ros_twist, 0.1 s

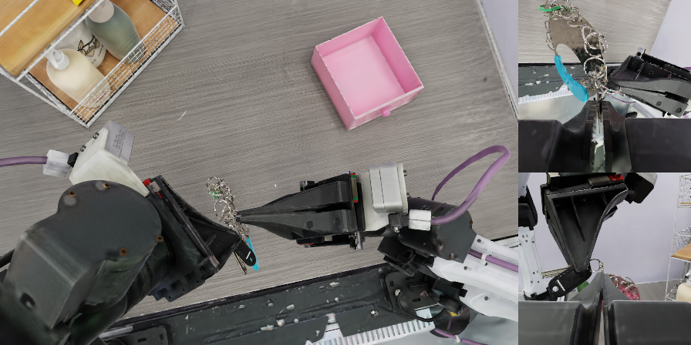R 173 9 341, 16 85 49, 99 -17 -3, 2. L 156 44 352, 35 -49 -80, 24 -78 58, 4. Camera 141 5 764, 18 -4 -98, -22 -98 0

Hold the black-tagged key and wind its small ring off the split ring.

right_twist: {linear: {x: 0.000, y: 0.000, z: 0.000}, angular: {x: 0.00, y: 0.00, z: 0.00}}
right_gripper: {position: 0.000}
left_twist: {linear: {x: 0.000, y: 0.000, z: 0.000}, angular: {x: 0.00, y: 0.00, z: 0.00}}
left_gripper: {position: 0.000}
